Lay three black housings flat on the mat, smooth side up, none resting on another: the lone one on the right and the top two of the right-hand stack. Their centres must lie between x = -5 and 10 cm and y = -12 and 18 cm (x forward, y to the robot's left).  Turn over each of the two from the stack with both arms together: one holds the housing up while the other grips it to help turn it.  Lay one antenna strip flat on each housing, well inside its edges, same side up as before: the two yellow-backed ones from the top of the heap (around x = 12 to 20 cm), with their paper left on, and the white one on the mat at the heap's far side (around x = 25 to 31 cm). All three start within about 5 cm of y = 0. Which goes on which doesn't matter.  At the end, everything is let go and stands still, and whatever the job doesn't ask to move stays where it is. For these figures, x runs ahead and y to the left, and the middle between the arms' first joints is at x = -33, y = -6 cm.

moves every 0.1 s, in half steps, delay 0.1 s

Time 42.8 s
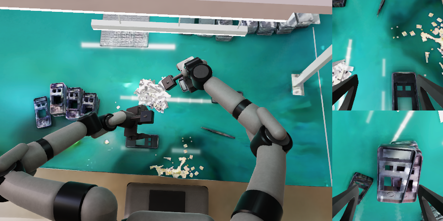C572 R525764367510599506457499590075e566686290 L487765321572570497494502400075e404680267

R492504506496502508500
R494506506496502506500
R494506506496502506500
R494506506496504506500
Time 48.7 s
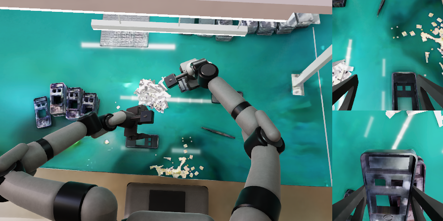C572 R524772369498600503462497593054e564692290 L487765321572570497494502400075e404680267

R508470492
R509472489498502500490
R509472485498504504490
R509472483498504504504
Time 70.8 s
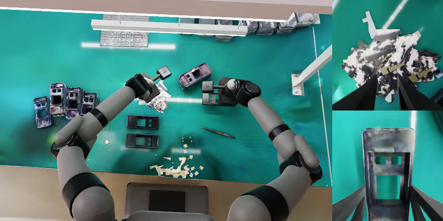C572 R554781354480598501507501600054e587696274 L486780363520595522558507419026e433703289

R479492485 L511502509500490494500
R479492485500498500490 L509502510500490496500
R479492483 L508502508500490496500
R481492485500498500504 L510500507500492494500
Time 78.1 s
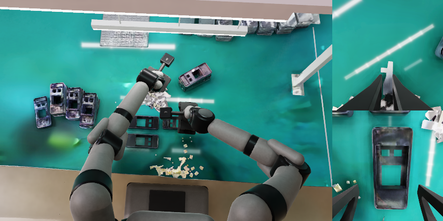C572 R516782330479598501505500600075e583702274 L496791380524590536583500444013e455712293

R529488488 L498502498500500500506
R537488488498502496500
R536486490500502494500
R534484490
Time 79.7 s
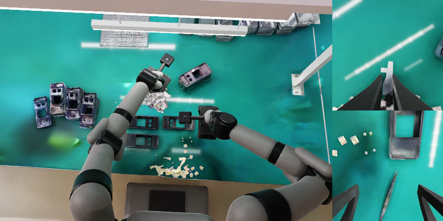C572 R534772323485599500505500600075e595688265 L496791380524590536583500444013e455712293

R533488486
R531486488
R533486488
R532486490500500496500
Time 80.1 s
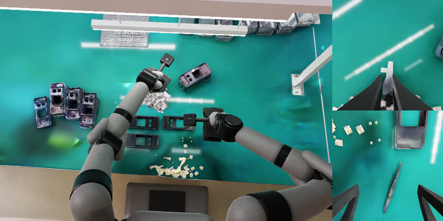C572 R539771320486599500505501600075e597685262 L496791380524590536583500444013e455712293

R532486490
R522488493
R522492491
R521490489500500496500
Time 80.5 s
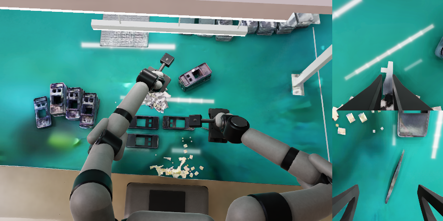C572 R543769319487599500505501600075e599681259 L496791380524590536583500444013e455712293

R524488491
R524488493
R524490493
R520490493
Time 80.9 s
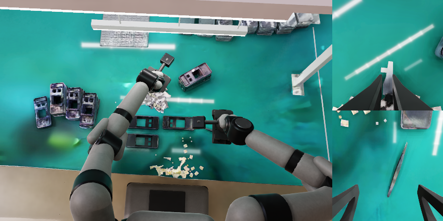C572 R547767317489599500505501600075e601679257 L496791380524590536583500444013e455712293

R516490493
R514490495502502498500
R514492497
R514492497
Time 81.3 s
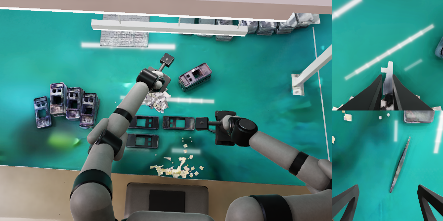C572 R549766316489599500505501600075e601677255 L496791380524590536583500444013e455712293

R516494497
R512492497502500498500
R512492497e498478498
R512492497e498478498
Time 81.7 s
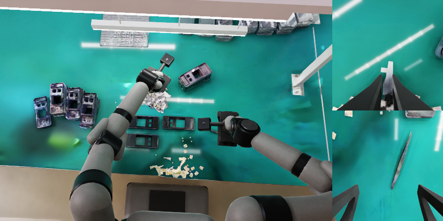C572 R550765315490599499506501600075e602675254 L496791380524590536583500444013e455712293

R516492503
R518492503
R516492501502500496500
R516490501
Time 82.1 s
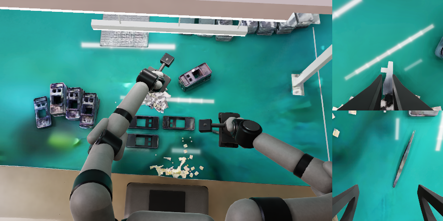C572 R552764314490600499505501600075e602672253 L496791380524590536583500444013e455712293

R514492499
R512496495
R508498498
R504498498
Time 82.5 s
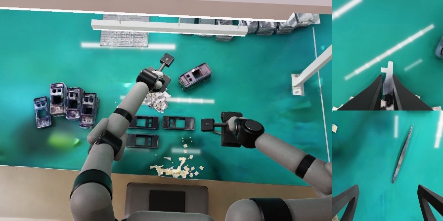C572 R553764314491600500505501600075e602671252 L496791380524590536583500444013e455712293

R504498498
R504498498
R504498500
hold
hold
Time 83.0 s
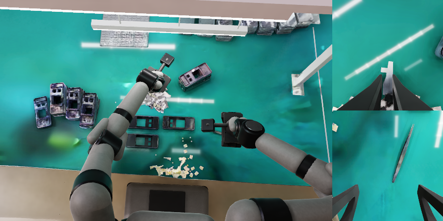C572 R554764314491600500505501600075e602671252 L496791380524590536583500444013e455712293

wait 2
L500500502
L500498502
L502494504
L504490506
L504482508
L507476510
L507462510
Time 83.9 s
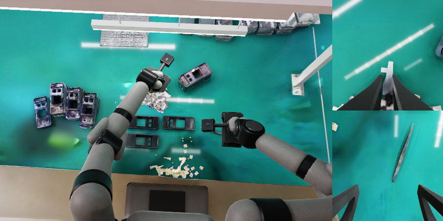C572 R554764314491600500505500600075e602671252 L496791379524591535583500444013e454712293

L507452510
L506448494
L507446478
L504456458
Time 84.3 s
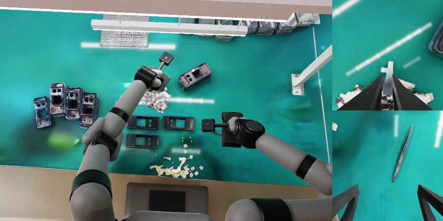C572 R554764314491600500505500600075e602671252 L496784377524591535583500444013e450713291

L497476436
L497486452
L508484458500508500500
L517476451502516500500
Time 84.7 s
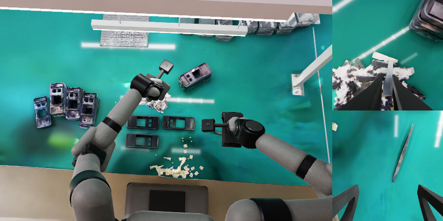C572 R554764314491600500505500600075e602671252 L494780365524591534582500443013e441719284

L533478448504528498500e469504482
L537492450502534498500e472488492
L540494456502538500500
L542486464504540500500
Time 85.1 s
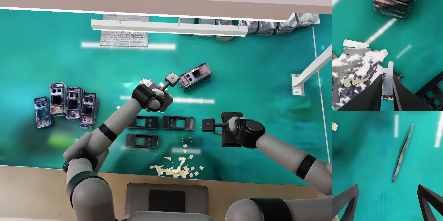C572 R554764314491600500505500600075e602671252 L501783350531592525567498426013e435718282

L545472476508540498500
L545474474506540498500
L544480468504540498500
L546480469506540498500
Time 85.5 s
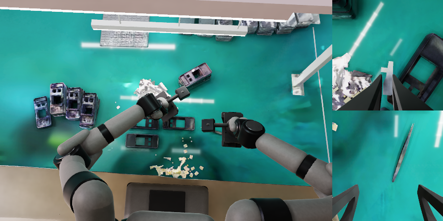C572 R554764314491600500505500600075e602671252 L507782343537591517547498412013e432713283

L548478469506540498500
L547480471504538498500
L533478486506526498500
L530482494506520498500
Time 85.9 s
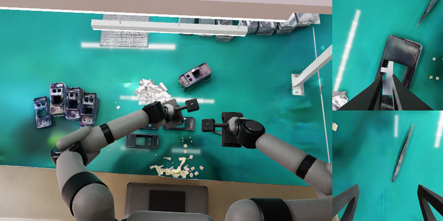C572 R554764314491600500505500600075e602671252 L514782334540591508523498403013e431707285

L530490490504520498500
L531492486504520496500
L526486499504512496500
L522488505504506498500
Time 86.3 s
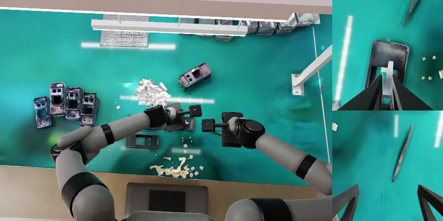C572 R554764314491600500505500600075e602671252 L517784330542591504512499401013e431706286

L519492509504504498500
L520496505504506498500
L522496505504506498500
L522494503502506496500
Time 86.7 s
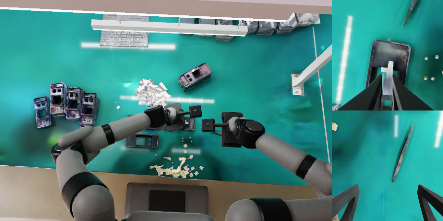C572 R554764314491600500505500600075e602671252 L517785331541591504511500401013e432706286

L522490505502504496500
L520494505
L520494503
L520490503
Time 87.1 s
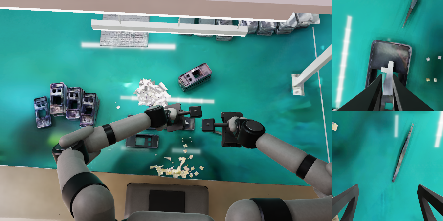C572 R554764314491600500505500600075e602671252 L517787331541591504510500401013e433706286

L520486505504504496500
L520486507504504496500
L518486505
L514488503
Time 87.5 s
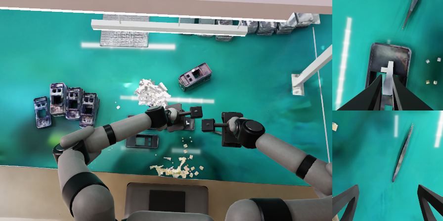C572 R554764314491600500505500600075e602671252 L518786331542591504509500400013e433707286

L508492502
L506494502
L504496502
hold
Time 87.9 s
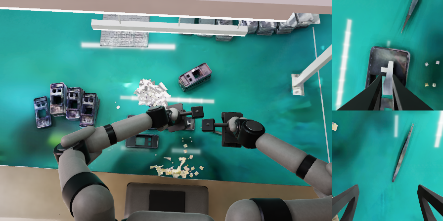C572 R554764314491600500505500600075e602671252 L519786331542590504509500400013e433707286

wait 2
L500502502
hold
L502504500
L500508498
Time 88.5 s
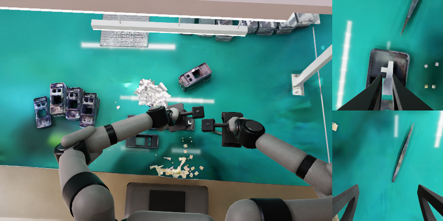C572 R554764314491600500505500600075e602671252 L520786331543590504508500400013e433707286

L500510498
L500508500
L500504500500500502514
L500504498500500500512
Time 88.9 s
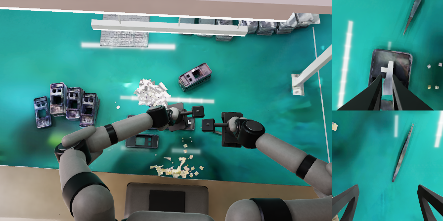C572 R554764314491600500505500600075e602671252 L520786332543590505508501400015e434707286

L500504496498500500507
L496504496
L496504498
hold
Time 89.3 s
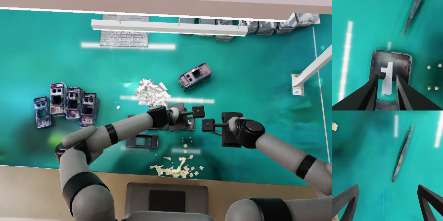C572 R554764314491600500505500600075e602671252 L520786332543590504508501400024e434707287

L498498498
L498492498
L490480505500502504500
L484472509500504506500
L461472526503510516500
L442480537503516522500
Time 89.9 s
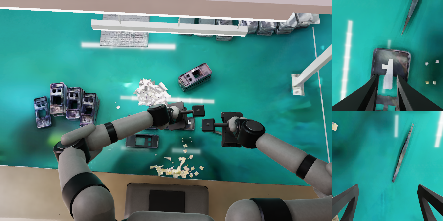C572 R554764314491600500505500600075e602671252 L519783332540591502505501400024e434704288

L432488548505518526500
L431492554505518528500
L452494539503514520500
L460490536505516518500
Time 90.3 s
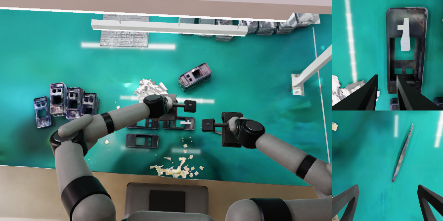C572 R554764314491600500505500600075e602671252 L504783341522598500492502400024e435693291

L458492534503518520500
L460492534503514518500
L466494534505512516500
L475500523503514514500
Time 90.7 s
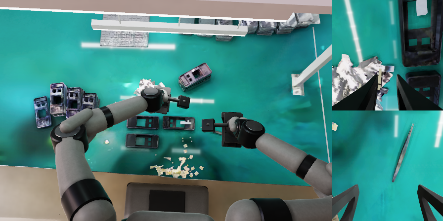C572 R554764314491600500505500600075e602671252 L496782346511599500482501402024e437689293

L481502519501512512500
L487500517502508508500
L499504510502504506500
L504510506
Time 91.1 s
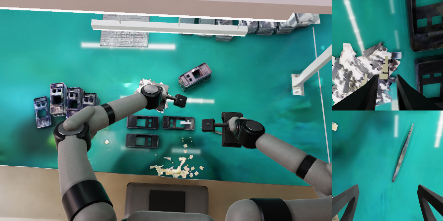C572 R554764314491600500505500600075e602671252 L492783349503600500476501403024e439687294

L508512502500504502500
L506510502
L504510500
L506510496
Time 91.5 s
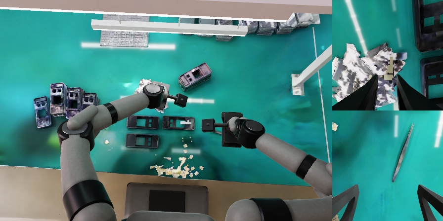C572 R554764314491600500505500600075e602671252 L493784351501600501475502403024e441688294

L508510496
L508510498
L508510498
L506506500
